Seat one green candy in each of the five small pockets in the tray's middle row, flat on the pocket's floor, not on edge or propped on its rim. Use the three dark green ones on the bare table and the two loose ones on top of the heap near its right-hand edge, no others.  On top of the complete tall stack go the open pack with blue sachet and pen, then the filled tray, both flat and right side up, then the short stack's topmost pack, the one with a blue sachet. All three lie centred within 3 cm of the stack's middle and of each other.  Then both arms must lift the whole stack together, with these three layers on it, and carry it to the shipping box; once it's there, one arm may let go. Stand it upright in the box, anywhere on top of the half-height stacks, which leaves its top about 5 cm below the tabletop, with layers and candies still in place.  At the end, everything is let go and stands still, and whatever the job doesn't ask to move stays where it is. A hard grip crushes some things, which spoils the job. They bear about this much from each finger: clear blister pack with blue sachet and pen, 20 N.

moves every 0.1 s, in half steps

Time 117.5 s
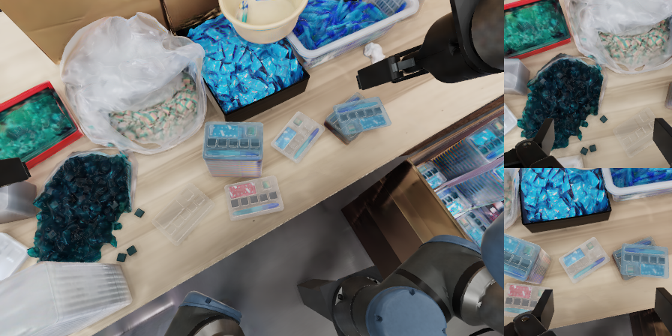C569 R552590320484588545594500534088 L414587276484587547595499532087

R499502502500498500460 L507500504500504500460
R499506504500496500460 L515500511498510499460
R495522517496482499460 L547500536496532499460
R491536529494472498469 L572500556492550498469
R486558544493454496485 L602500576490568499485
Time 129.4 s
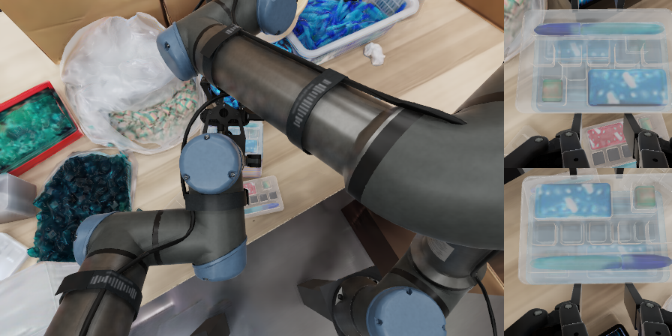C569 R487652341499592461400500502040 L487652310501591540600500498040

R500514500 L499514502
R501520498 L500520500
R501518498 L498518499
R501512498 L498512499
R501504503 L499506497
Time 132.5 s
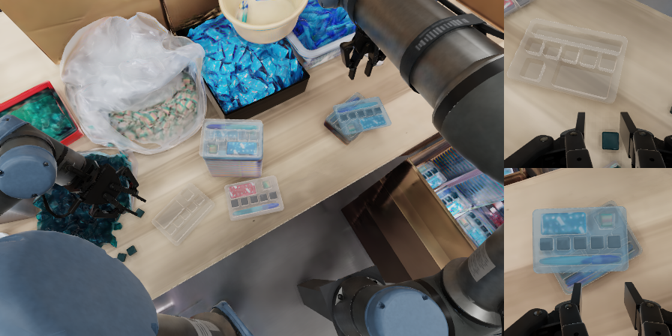C569 R575654373506596473403500478040 L424679286549583474453500412033

R544564514 L469540490499528497500
R513542504 L492512498500510500500
R506520502 L496506499
hold
hold
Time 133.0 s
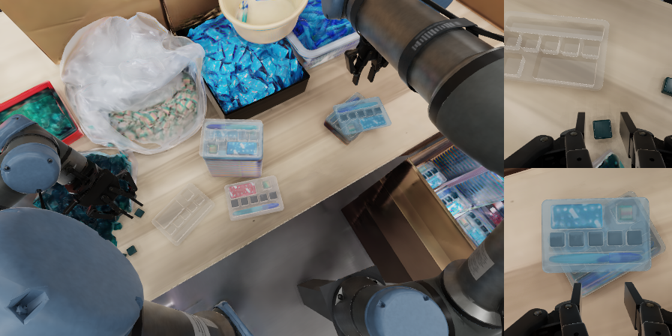C569 R578661374506596473403500477040 L422682286547583470445500416033

hold
L503504499498494499500
L503508497499490497500
L504516495499486497500
L504524495501488498500
L503528497500492500500
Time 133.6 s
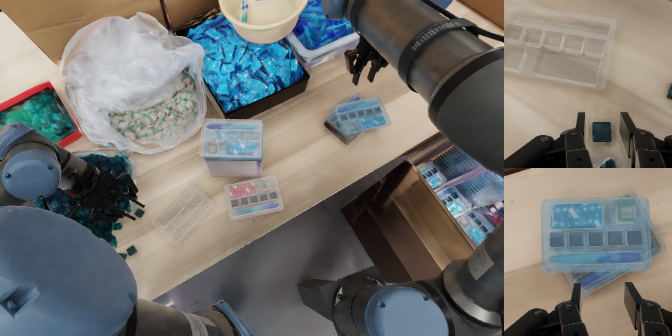C569 R578661374506596473403500477040 L422685285549583473452500412033

L501530498
L500522500
L501516498
L501506498498500499478
L501504498498500499478
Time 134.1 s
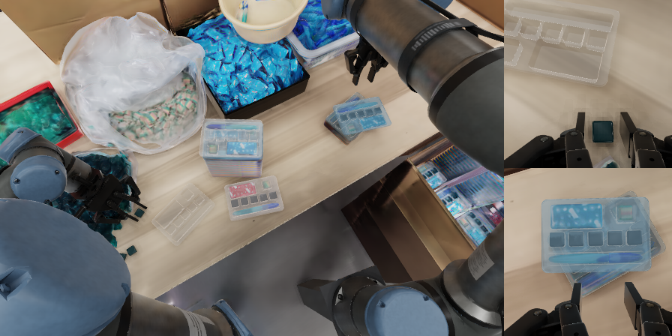C569 R578661374506596473403500477040 L422688285549583473452500412026

L500502500498500499478
L500502500500500500493
L500502500500500500493
L500502500500500500493
hold
L500482500
L500460500
L518456497500504500490
L533470494500508500490
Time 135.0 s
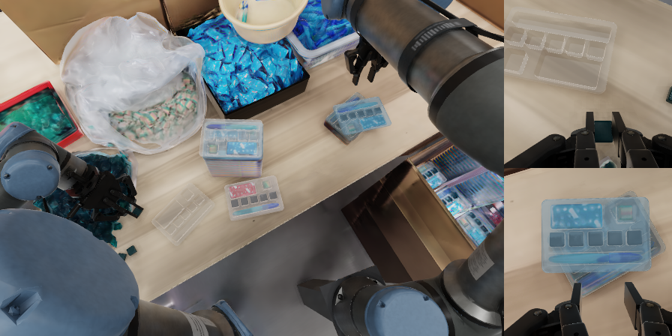C569 R578661374506596473403500477040 L424683285549583472451500413018

L575488482500518500490
L603494473500524500490
L618498472502526501490
L611498474502524501490
L577498482500516500490
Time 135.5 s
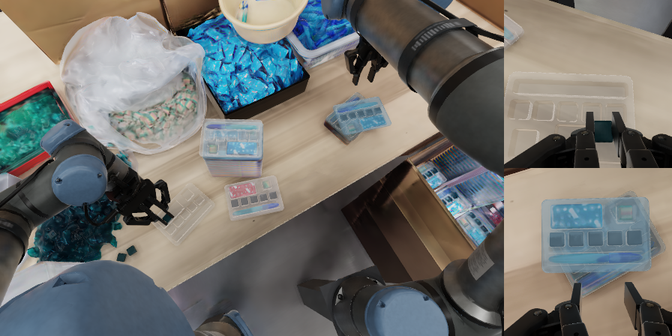C569 R578661374506596473403500477040 L446682279544583465437500422018

L545498489500510500490
L513500498
L507500498
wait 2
L502502501
L502506501
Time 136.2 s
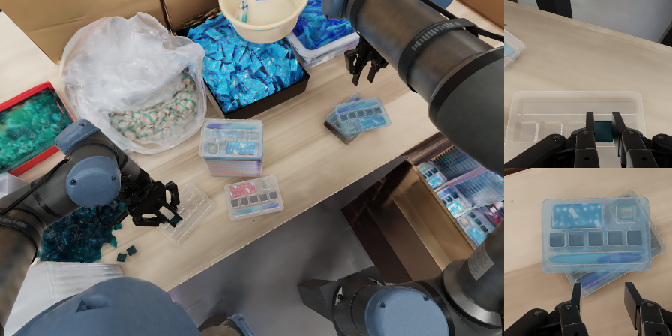C569 R578661374506596473403500477040 L450682278543583464435500424018

L502510501
L503512499
L503514499
L500516500
L500514500
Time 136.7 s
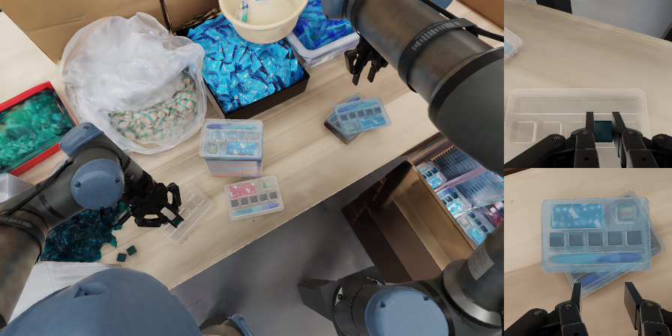C569 R578661374506596473403500477040 L450685279543583464435500424018

L500510500
L501504498498502499515
L500502500498502499515
L500500500500500500515
L500502500500500500508
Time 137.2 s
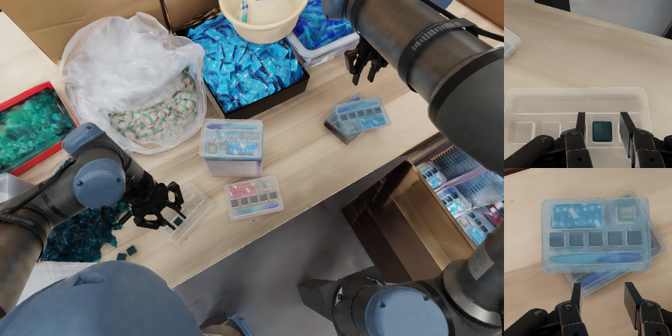C569 R578661374506596473403500477040 L450686279543583463434500424033

hold
hold
hold
hold
L497476501
L496452501
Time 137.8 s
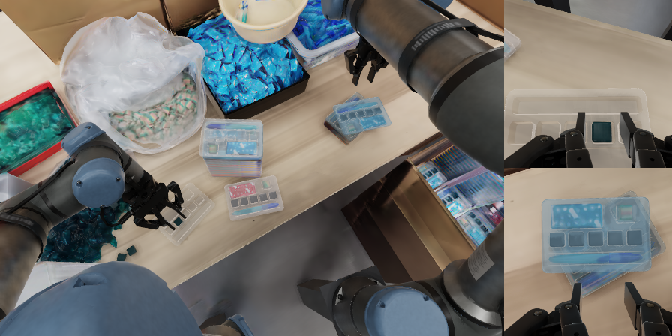C569 R578661374506596473403500477040 L450684278543582463434500425033

L468448509501500503500
L443466514503500503500
L400486523506502506500
L380496527506502506500
L362502532506502506500
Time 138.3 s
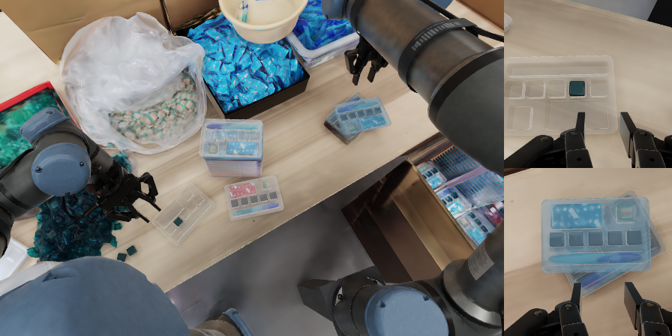C569 R578661374506596473403500477040 L432678283539585465433500425033

L362502532506502506500
L371502529506502506500
L383500526506502506500
L421500517
L453500510
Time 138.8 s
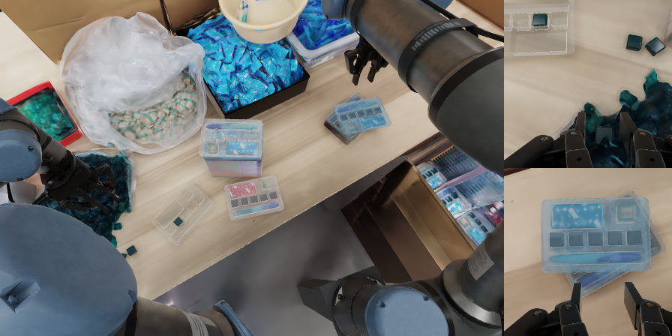C569 R578661374506596473403500477040 L407678289535588469432501426033

L485502502
L493502502
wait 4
L498504499499502502500
L498508499499506502500
L501516498499508502500
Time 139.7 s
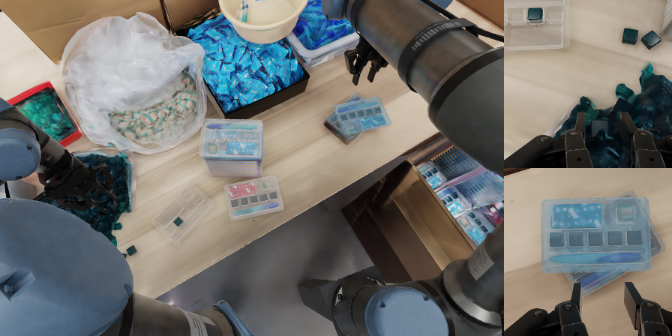C569 R578661374506596473403500477040 L405679289534588468432500427033

L503522499499506502500
L503526499
L501528498
L503522499
L501514498
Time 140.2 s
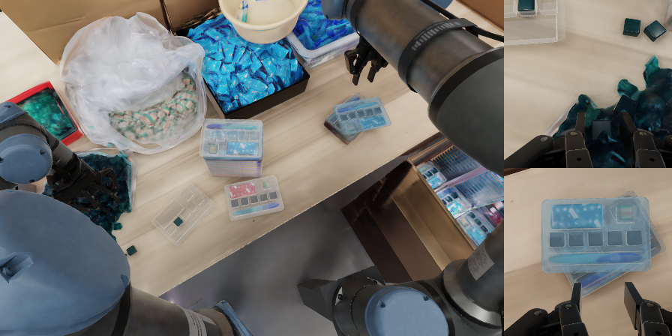C569 R578661374506596473403500477040 L406684289532589467430499429033

L501506498500500500478
L501504498500500500478
L501502498500500500478
L500500500501500498493
L501500498501500498493
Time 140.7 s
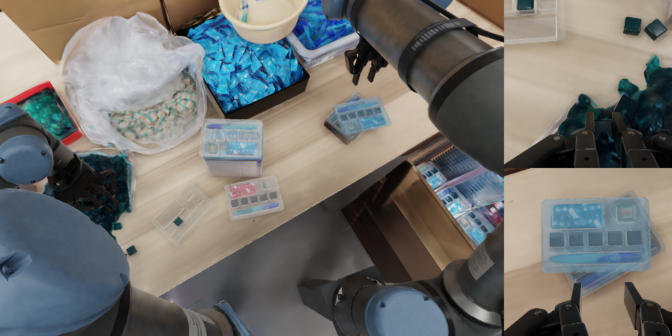C569 R578661374506596473403500477040 L406684289533589467430500429018

L501500498500500500493
hold
hold
hold
hold
L502474501
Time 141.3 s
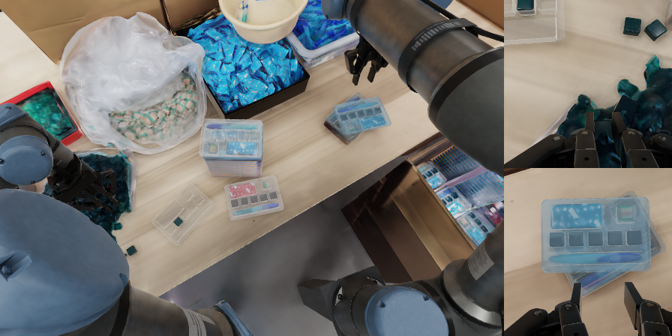C569 R578661374506596473403500477040 L406684289533589467430499429018

L502450501
L525450500
L547470496
L597490491501496498490
L628494488501494498490
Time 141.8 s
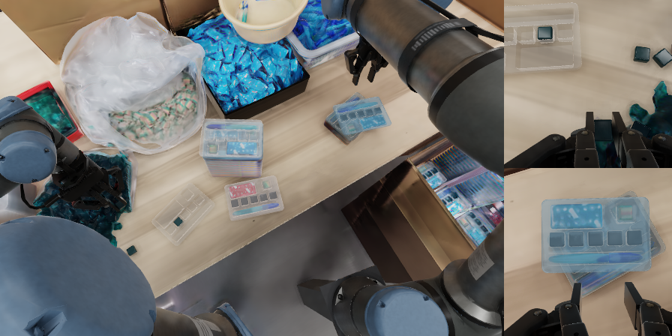C569 R578661374506596473403500477040 L417677288533588467431500428018

L652496485500492500490
L652496485502492501490
L645500485502492501490
L636504486503494499490
L595522490
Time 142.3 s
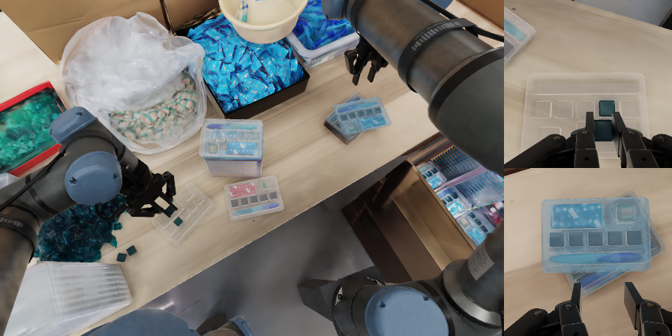C569 R578661374506596473403500477040 L447678284535589470435500424018

L558536495
L520530498
L509512499
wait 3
L502502501
L502504501
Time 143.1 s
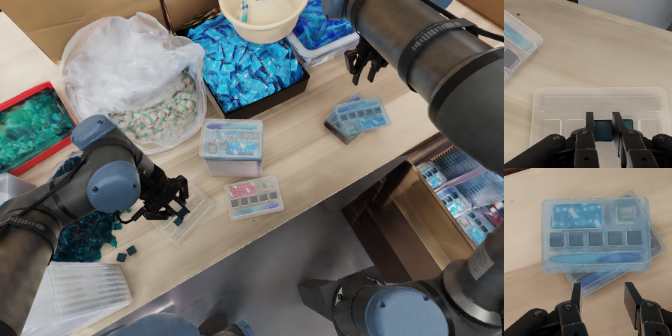C569 R578661374506596473403500477040 L454682284536589470435501424018

L502510501
L502512501499500502490
L502516501
L500518500
L501516498
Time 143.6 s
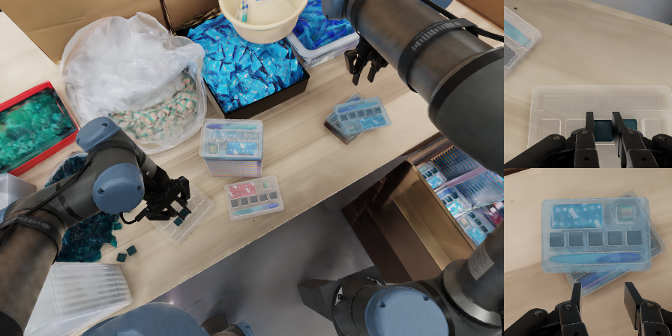C569 R578661374506596473403500477040 L454685284535589470435500424018

L501510498
L500504500498500499515
L500502500498500499515
L500502500500500500515
L500500500500500500508
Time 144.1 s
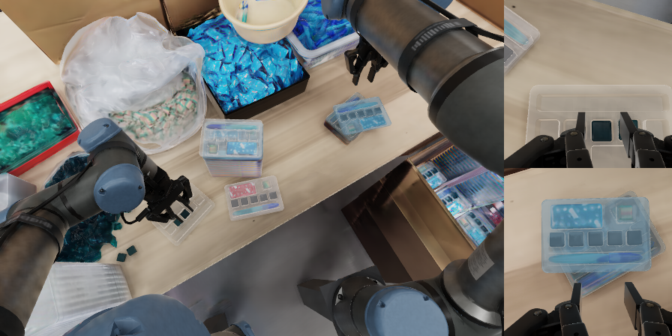C569 R578661374506596473403500477040 L454686284535589470435500424033

hold
hold
hold
hold
L498478499
L494454500
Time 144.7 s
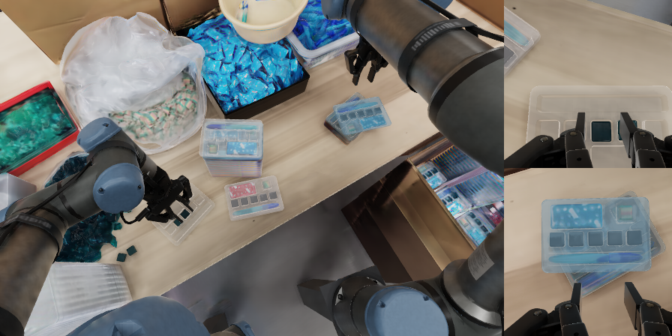C569 R578661374506596473403500477040 L454684283535588469435500424033

L461452498501512503500
L430470497503522503500
L387488492505538504500
L367496490507544504500
L351500489507548504500
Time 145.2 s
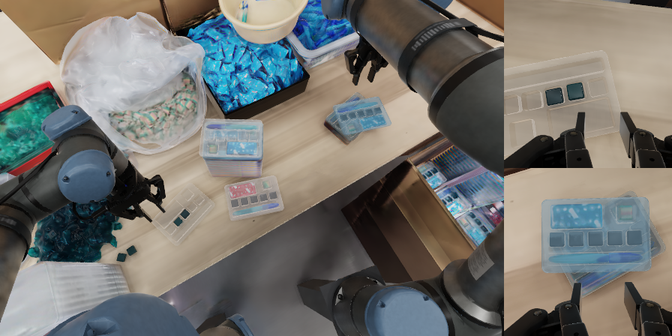C569 R578661374506596473403500477040 L434679282525590465419500442033

L348500490507548504500
L356500491508544502500
L367500490508542502500
L410500493506528502500
L446498498502518501500
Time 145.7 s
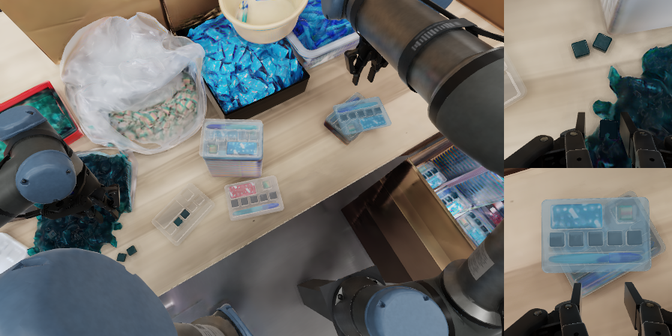C569 R578661374506596473403500477040 L406679280512593464405500469033

L481500500
L492500500
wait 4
L498502499
L498506499501500503500
L498514499
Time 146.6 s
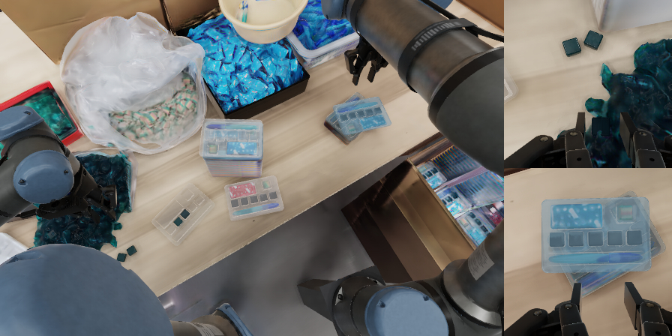C569 R578661374506596473403500477040 L404680280511593464404500471033

L498522499
L500526500
L500528500
L501522498
L500514500
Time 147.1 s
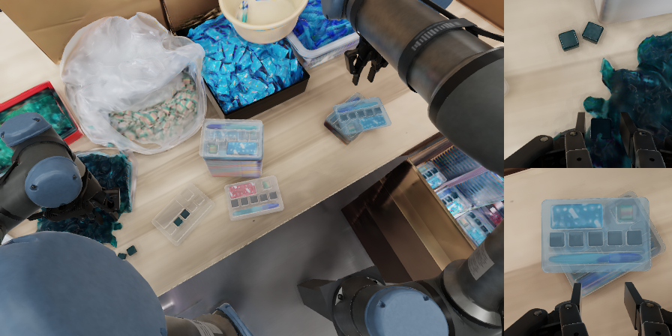C569 R578661374506596473403500477040 L404684280510593465404500471033

L501506498500502500478
L500504500500502500478
L500502500500502500478
L501500503500500500493
L502500501500500500493
L502500501500500500493
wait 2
L500478500
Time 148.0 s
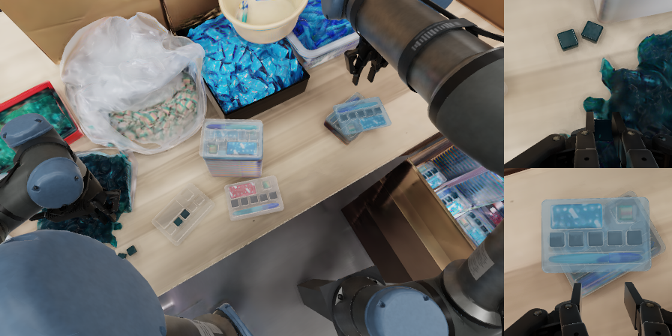C569 R578661374506596473403500477040 L404685280510593465404500472018

L500456500
L518452503500494500490
L534466506500488500490
L577486514500476500490
L607492519500468500490
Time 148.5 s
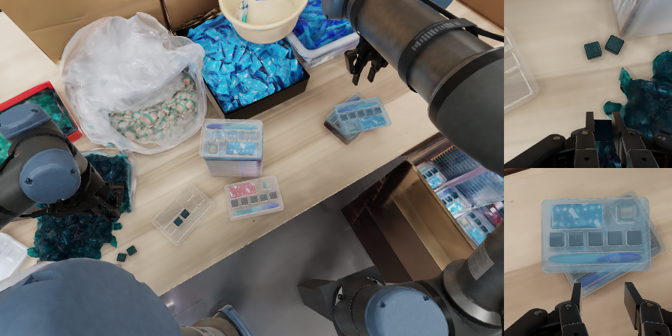C569 R578661374506596473403500477040 L413678281514593466407500463018

L636498522500460500490
L638498522500458500490
L640500521502458501490
L641500523502458501490
L629504522502460501490
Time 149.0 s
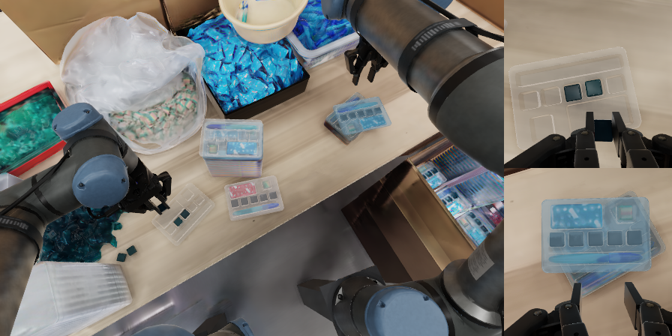C569 R578661374506596473403500477040 L444678287524593472424500435018

L619508521500464500490
L578520512500476500490
L548530507500486500490
L514524502
L508512500
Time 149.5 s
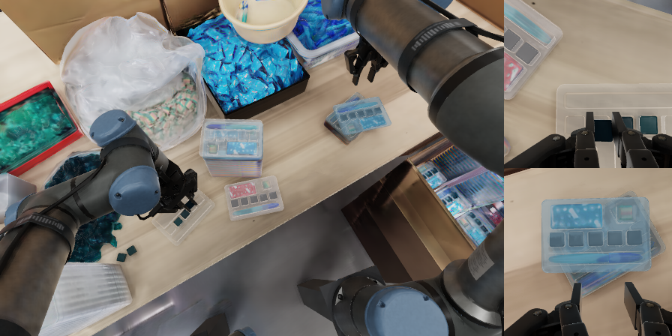C569 R578661374506596473403500477040 L458682289528593476435500424018

hold
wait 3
L500504500497500497490
L500506500494500494490
L500508500492500491490
L498508499492500491490
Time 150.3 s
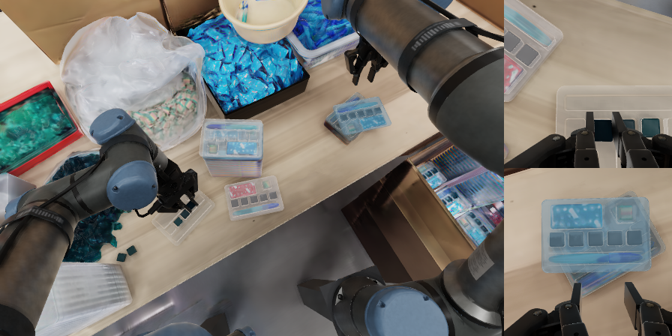C569 R578661374506596473403500477040 L459684289531591473435500424018

L498514499495500494490
L497516501
L499514502
L500508500
L500504500500500500515
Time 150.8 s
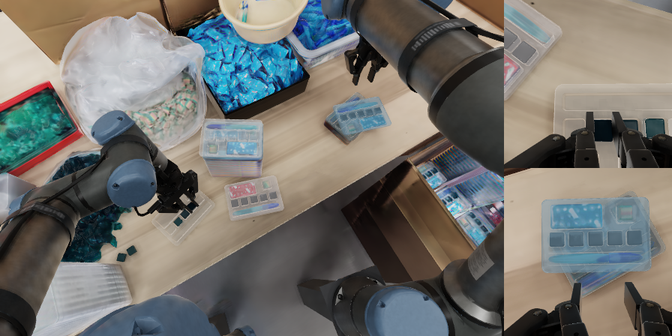C569 R578661374506596473403500477040 L459686289533590472435500424018

L498502499500500500515
L498500499500500500515
L498500499500500500508
hold
hold
L499482497
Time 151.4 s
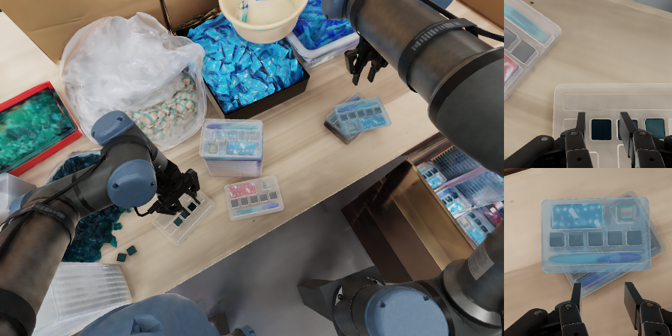C569 R578661374506596473403500477040 L459686289533590471435500424033

L497466497500504500500
L479466485497526497500
L462480475495548494500
L440492458490576493500
L430496449488588492500
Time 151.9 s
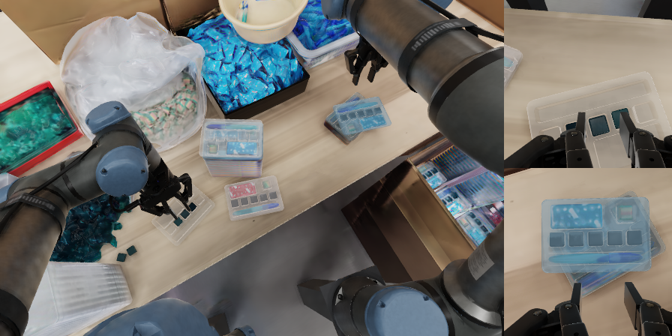C569 R578661374506596473403500477040 L451681283524588458414500450033

L423498444483600493500
L423498444483600495500
L422498446482600498500
L421500444483600501500
L421500446484600505500
